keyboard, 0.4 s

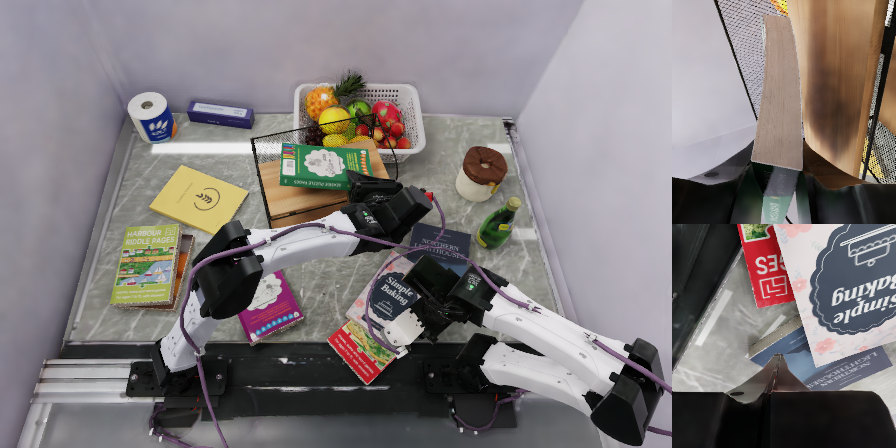R 228 878 310, -14 98 11, -62 -17 76, 0. L 59 739 555, -11 32 94, -7 94 -33, 21. Camera 973, 2 86 51, 100 -3 0

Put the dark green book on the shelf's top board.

R> s1 e1 L> s1 x21
